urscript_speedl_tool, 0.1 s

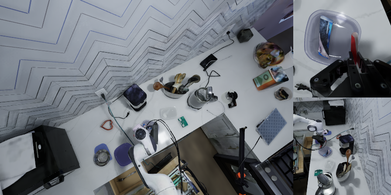R 3 1233 54, 12 99 1, -4 1 -100, 14. Camera 1348, 0 95 30, 100 0 0

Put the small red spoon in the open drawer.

speedl(in_tool([0.003, 0.003, 0.000, 0.00, 0.00, 0.00]), a=5)
rq_move(254)
